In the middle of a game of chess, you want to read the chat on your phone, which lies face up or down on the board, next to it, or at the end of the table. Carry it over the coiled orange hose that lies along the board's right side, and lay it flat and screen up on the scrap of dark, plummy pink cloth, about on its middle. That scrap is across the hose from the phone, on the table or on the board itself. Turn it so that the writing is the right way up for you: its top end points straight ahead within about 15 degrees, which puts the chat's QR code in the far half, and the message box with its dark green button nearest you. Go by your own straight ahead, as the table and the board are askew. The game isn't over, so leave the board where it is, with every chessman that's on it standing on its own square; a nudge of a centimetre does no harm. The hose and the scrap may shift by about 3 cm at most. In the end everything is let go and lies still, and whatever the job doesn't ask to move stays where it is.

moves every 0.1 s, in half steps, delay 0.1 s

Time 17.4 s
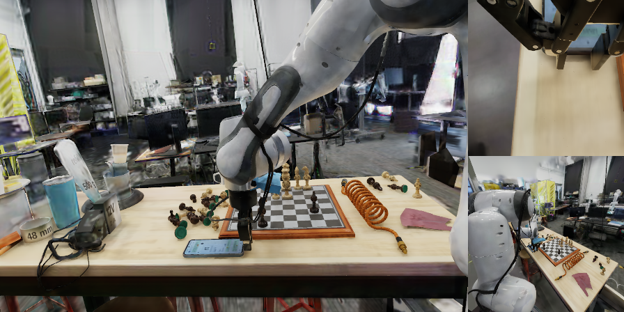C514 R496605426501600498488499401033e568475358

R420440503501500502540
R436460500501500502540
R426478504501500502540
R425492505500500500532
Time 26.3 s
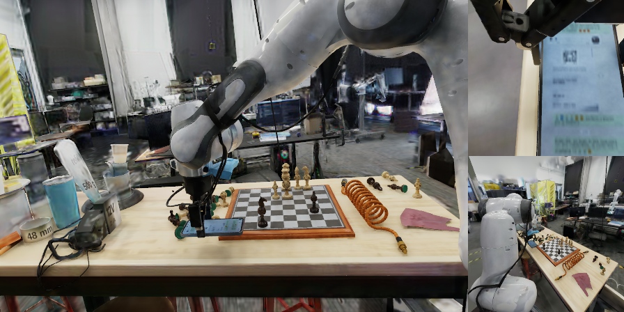C514 R469595430501600502488502401079e558481365

R493500501
R491502502
R493504504
R497506503
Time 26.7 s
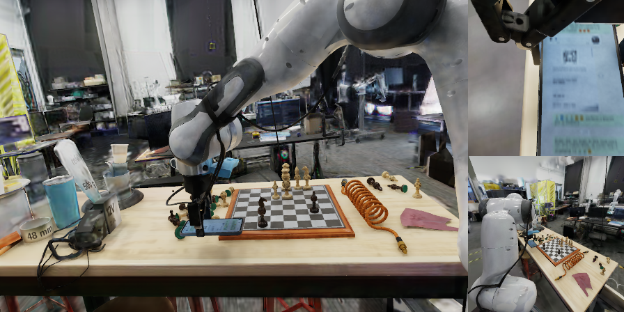C514 R469595429501600500487500401079e558481365

R498504501
hold
hold
hold
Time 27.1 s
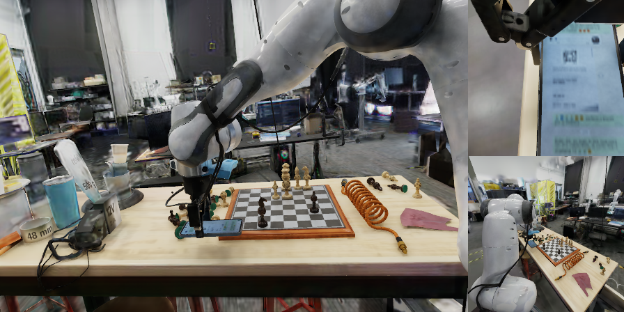C514 R468596430501600499488499401079e558482366

hold
R504482499
R508466501
R528432502500506500490
R548400503500510500490
R576376505503516500490
R597366505503518500490
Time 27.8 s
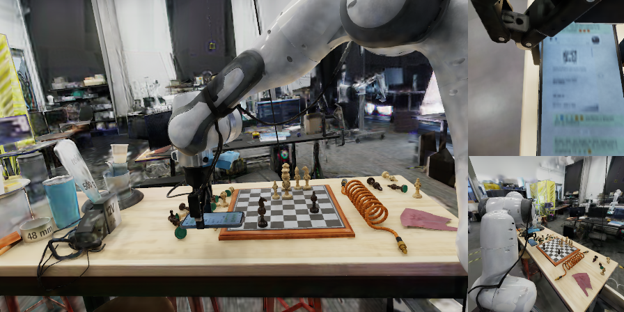C514 R472586431500600498484498401079e561479362

R617372503503522500490
R632384501503524500490
R632416498503524500490
R626442498503522500490
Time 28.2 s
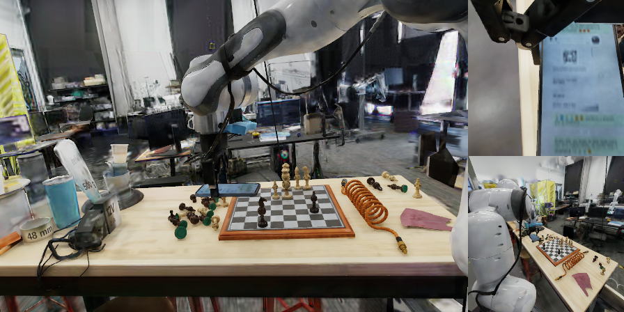C514 R486567434500600498474498404079e570474354

R618462495503522500490
R587482493503516500490
R585492494503516500490
R590498496503518500490
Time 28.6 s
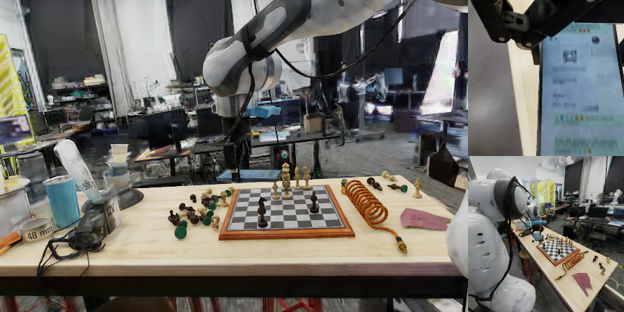C514 R500562435500600498465499406079e577471346

R603498499503520500490
R587498498503518500490
R589496499504518502490
R592496499504520502490
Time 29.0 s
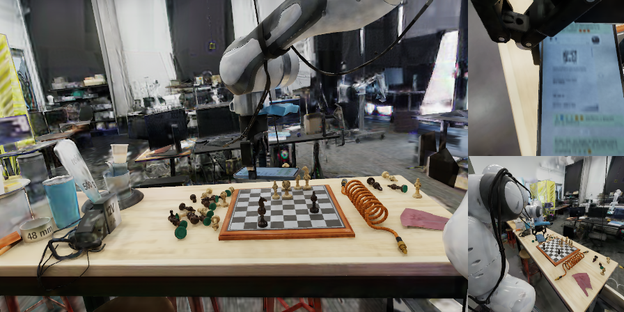C514 R510562436501600498459499409079e580470343

R602498498504522502490
R585498497504518502490
R587498498504518502490
R589498499504520502490
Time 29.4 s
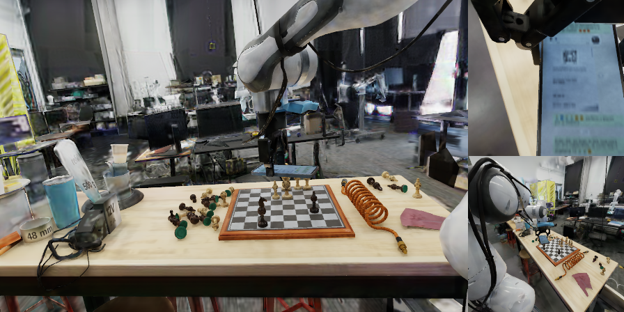C514 R523562437501600498451499413079e584469338

R599498501504522502490
R582498500504518502490
R585498500504518502490
R589498499504518502490
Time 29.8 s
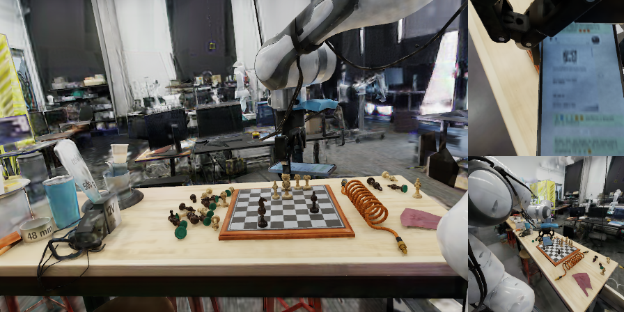C514 R535561439501600497442498418079e587469334

R600500502506520500490
R585500500506516500490
R588498500506518500490
R592498502507518499490
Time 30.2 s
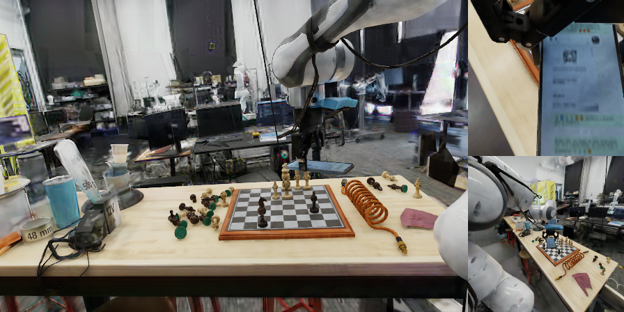C514 R547561440500600497435497424079e589469331

R602498504506520498490
R585500503506516498490
R591500503506516498490
R593500503505516496490
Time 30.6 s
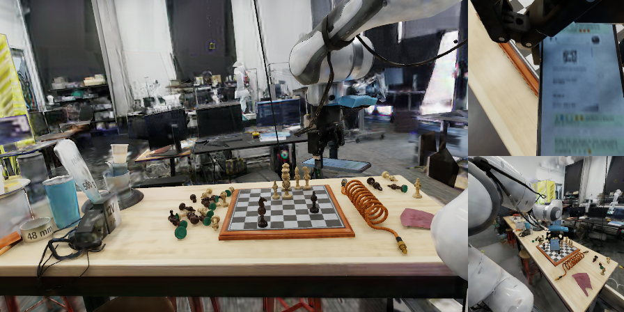C514 R557561441498600497429497429079e590469329

R606500505506518495490
R588500503506514495490
R591500503506516495490
R592500502506516495490
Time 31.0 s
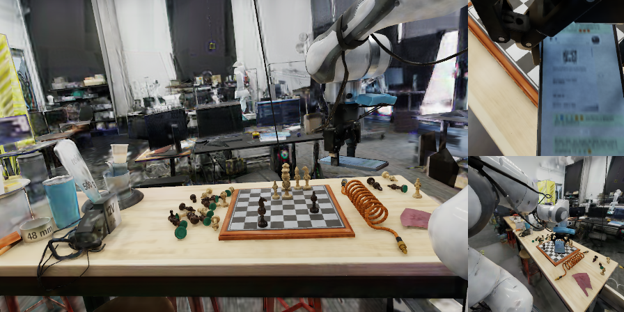C514 R569561443498600497424497436079e591469328

R603500502506518495490
R586500501505516496490
R588508503505516496490
R591514503505516496490
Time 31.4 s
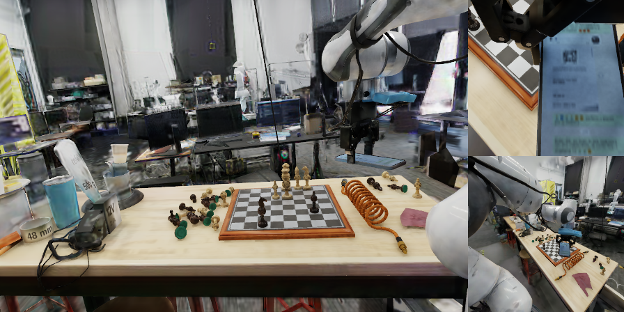C514 R581561444498600497418497442079e592469328

R600520505505518493490
R582520505506514495490
R580532509506514495490
R580544515506514495490
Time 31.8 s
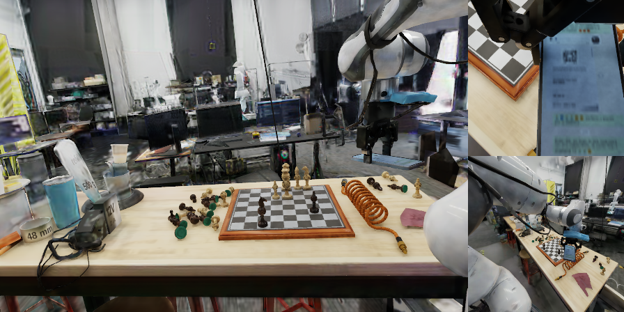C514 R593563444497600497414496450079e593469328

R590554517505516493490
R576548516505512493490
R576552516505512493490
R574558517508512493490
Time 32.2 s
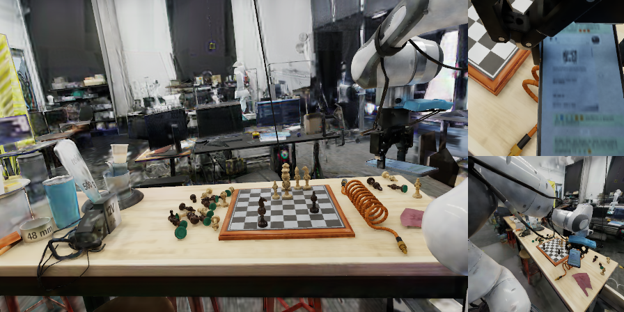C514 R603568445497600497410496456079e593469331

R581566516508514493490
R569556514505510493490
R569562511505510493490
R566566514505510493490
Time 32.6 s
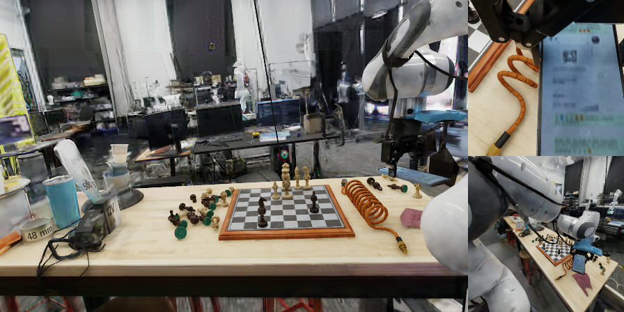C514 R612576446497600497407497463079e594469336

R570574513505512493490
R557560511505508493490
R549570510505506496490
R542576511505506496490
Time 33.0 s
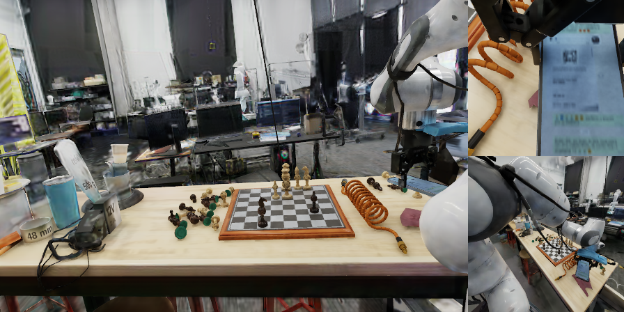C514 R621586447499600497405498468079e594470344

R535574509506506498490
R527576506506504498490
R518570505506502498490
R512560505506502498490
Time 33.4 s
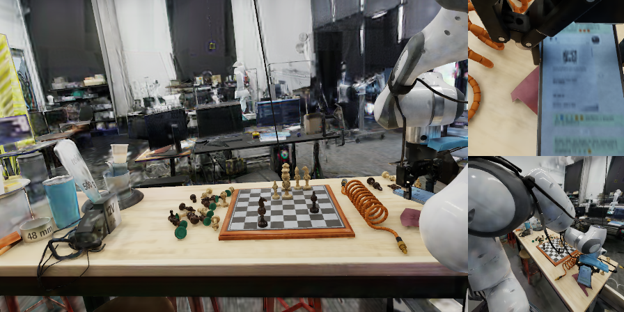C514 R624595448499600497405498469079e594471350

R508550503506502498490
R507540505507502499490
R505532503507500499490
R505522503507500499490
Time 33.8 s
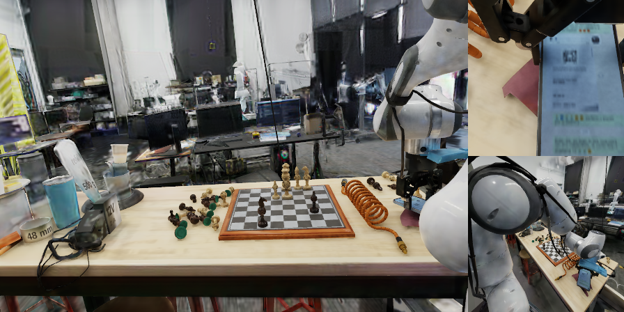C514 R625603448499600497405498470079e594472355

R507520502506500498490
R507520502506500498490
R507518502506500498490
R506518500507500499490
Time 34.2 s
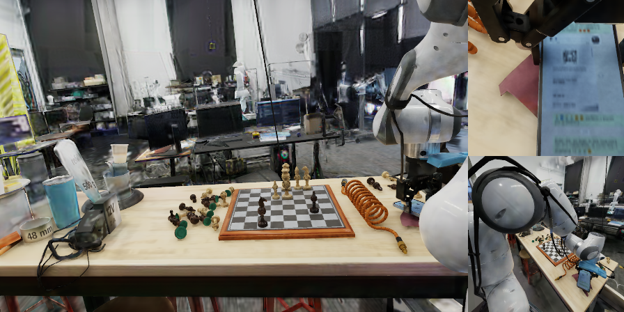C514 R625605448499600497405498470079e594473357

R506518500507500499490
R506514500507502499490
R506512500506502498490
R506508500506500498490
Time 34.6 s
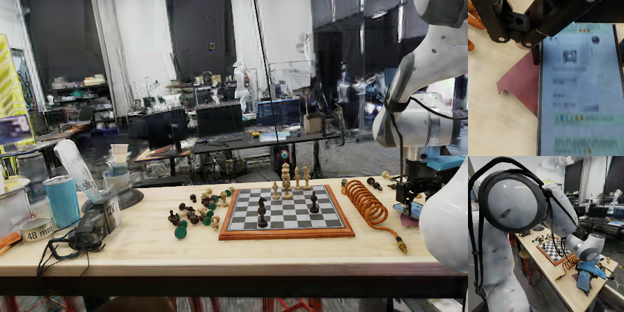C514 R625607448499600497405498470079e594473358

R506506500506500498490
R506504500506500498490
R507504502506500498490
R506504500
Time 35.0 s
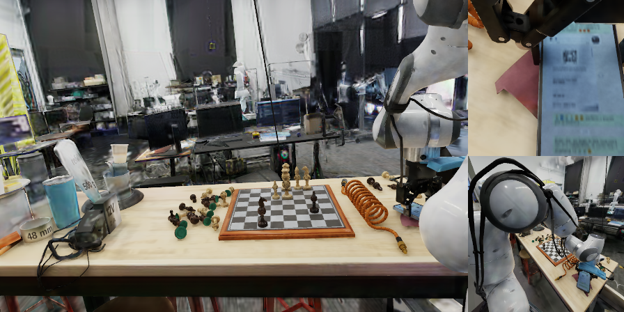C514 R625608448499600498405499470079e594473359

R503502497
hold
hold
R497496500
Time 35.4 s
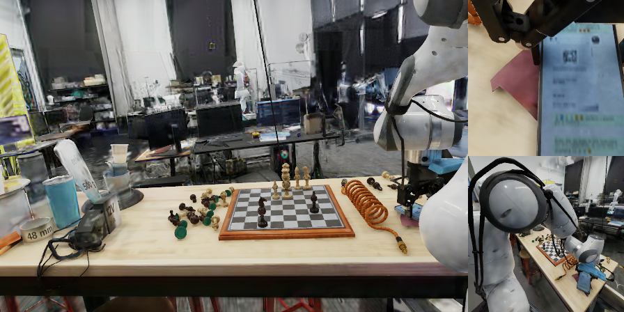C514 R626608448500600499405500470079e594473359

R497496500
R497496500
R500496500
R500496500
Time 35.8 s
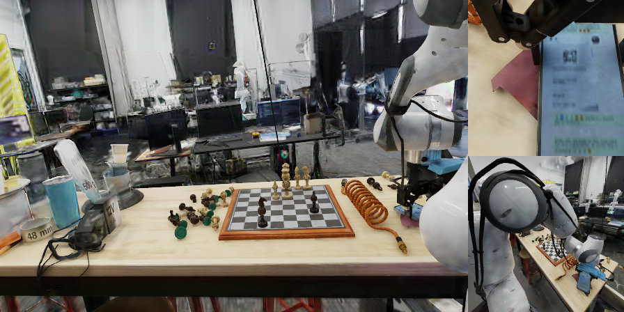C514 R625608448500600499405500470079e594473359

R500496500
R500496500500500500514
R500496500500500500510
R499498498500500500510
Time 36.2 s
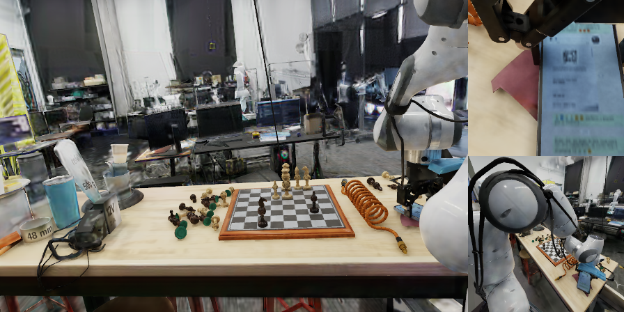C514 R625608448500600500405500470081e594473358

hold
R499504496
R500506494
R500506494
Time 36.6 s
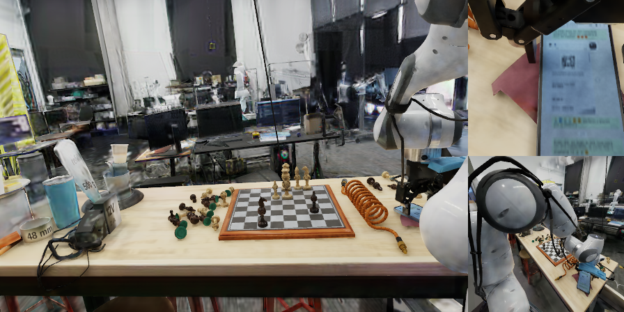C514 R625607449500600500405500470089e594473358

R502506496
R500504497
hold
hold
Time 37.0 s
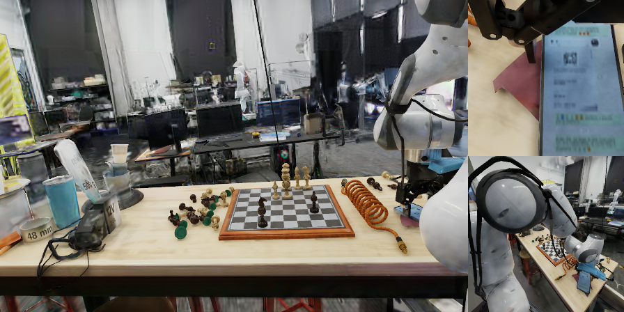C514 R625608448500600500405500470089e594473357

R501496502
R501488502
R501470502
R501452502
R501418502
R500392500
R500368500
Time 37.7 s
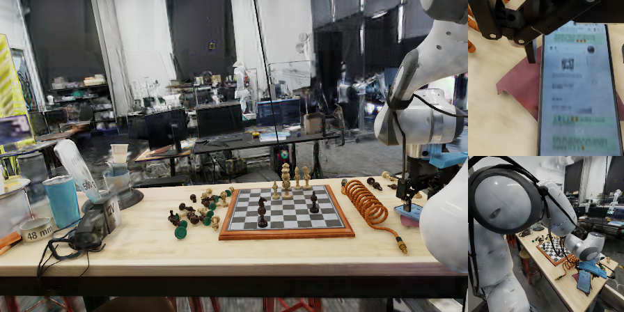C514 R625601448500600500405500468089e595472353

R499354498
R500354497
R500360497
R500390497
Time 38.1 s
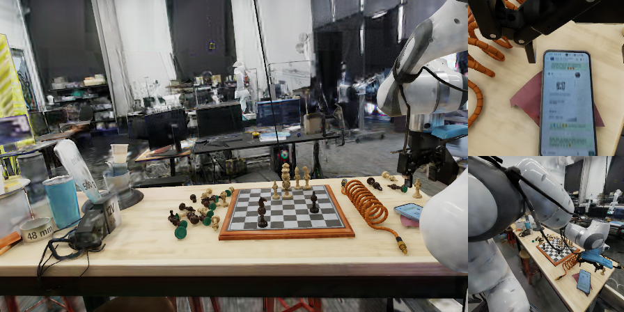C514 R626581448499600500405499468089e595470342

R499418498
R497454500
R496478501497504497500
R496490501497504497500
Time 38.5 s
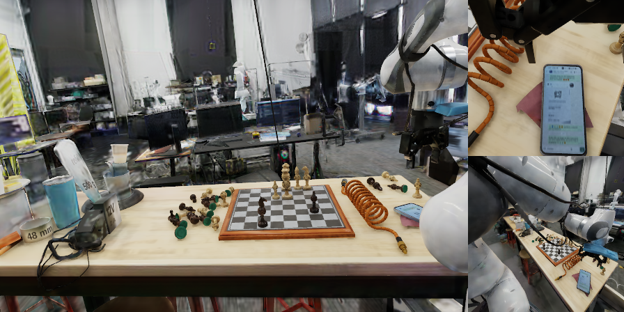C514 R626571448499600501405499468089e595469337

R497494503497504497500
R497494503
R497494503
R497494503
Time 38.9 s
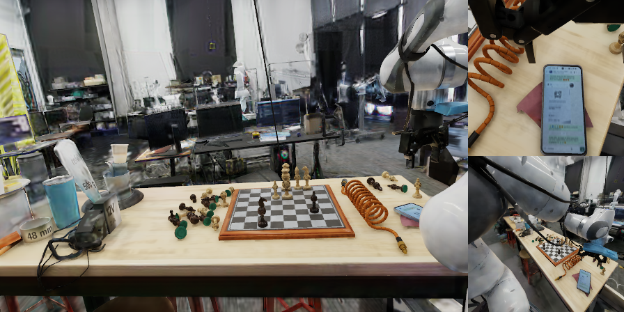C514 R626571448499600501405500469089e595469336

R500494503
R503496503
R504498502
R504500502
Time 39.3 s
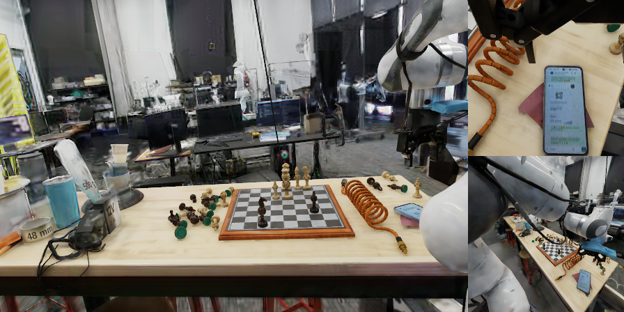C514 R625570448500600500405500470089e595469337

R503502500
hold
hold
hold
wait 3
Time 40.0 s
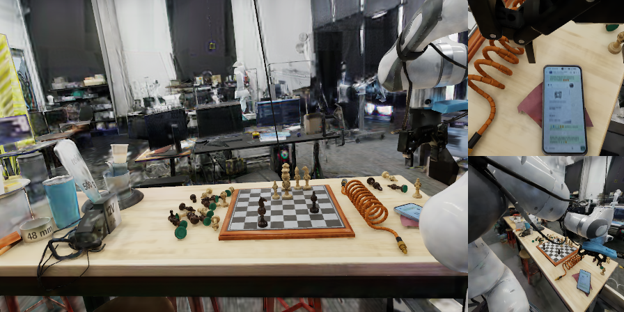C514 R625570448500600500405500470089e595469337

hold
hold
hold
hold
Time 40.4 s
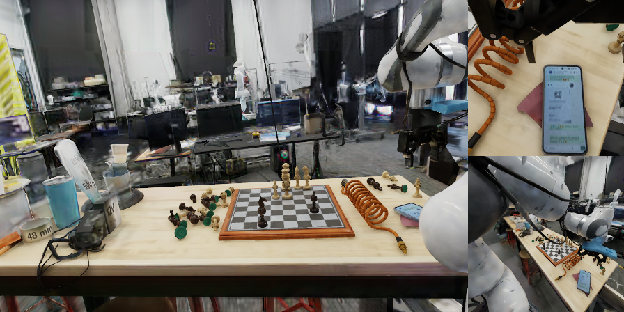C514 R625570448500600500405500470089e595469337

hold
hold
hold
hold
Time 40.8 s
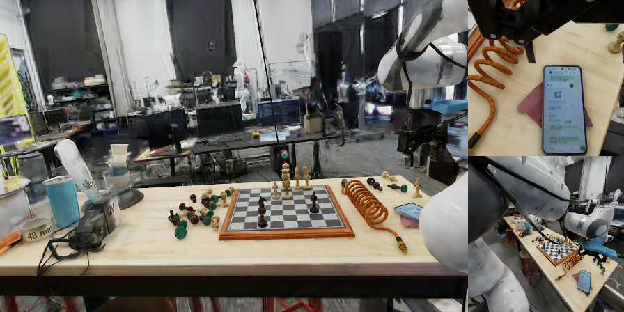C514 R625570448500600500405500470089e595469337

hold
hold
hold
hold
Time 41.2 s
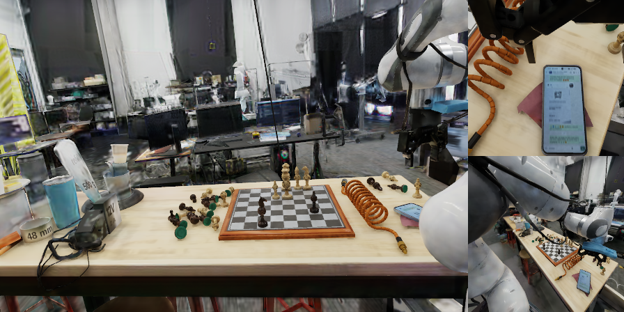C514 R625570448500600500405500470089e595469337

done
